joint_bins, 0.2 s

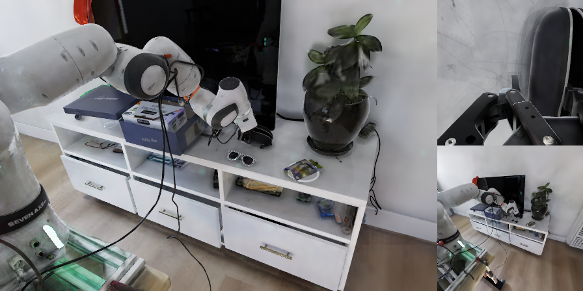R joints -15 77 4 -63 12 168 65, 813 -176 39, 48 0 -88, 88 0 48, 44. Camera -187 -624 700, 72 44 -54, 48 -87 -7

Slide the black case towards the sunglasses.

131 131 122 140 126 109 134 114
